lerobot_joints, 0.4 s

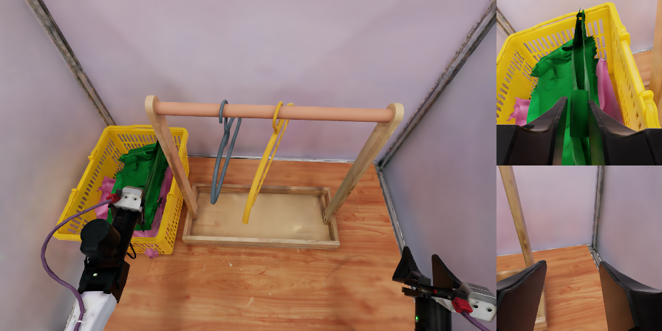R joints -27 23 41 -6 -13 2, 225 -374 380, 95 -22 20, -23 -97 0, 55. L joints 4 63 46 14 5 19, 395 331 306, 100 -1 -5, -3 -95 -33, 23. Camera 50 -1 949, 58 2 -82, 4 -100 0
{"right_j1.pos": -26.6, "right_j2.pos": 22.6, "right_j3.pos": 41.4, "right_j4.pos": -6.4, "right_j5.pos": -13.4, "right_j6.pos": 2.5, "right_grip.pos": 62, "left_j1.pos": 4.3, "left_j2.pos": 62.6, "left_j3.pos": 46.4, "left_j4.pos": 14.2, "left_j5.pos": 4.8, "left_j6.pos": 19.5, "left_grip.pos": 26}

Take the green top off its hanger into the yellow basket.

{"right_j1.pos": -26.6, "right_j2.pos": 22.6, "right_j3.pos": 41.4, "right_j4.pos": -6.4, "right_j5.pos": -13.4, "right_j6.pos": 2.5, "right_grip.pos": 62, "left_j1.pos": 4.6, "left_j2.pos": 63.6, "left_j3.pos": 45.4, "left_j4.pos": 14.2, "left_j5.pos": 4.1, "left_j6.pos": 20.0, "left_grip.pos": 0}
